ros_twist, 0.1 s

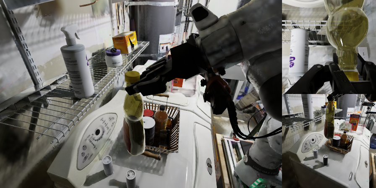R 518 254 478, 84 5 -55, -6 100 0, 30. Camera 412 538 650, 24 -80 -54, -96 -29 0

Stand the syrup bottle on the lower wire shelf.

twist: {linear: {x: 0.194, y: -0.042, z: 0.147}, angular: {x: 0.00, y: -0.02, z: -0.02}}
gripper: {position: 0.000}
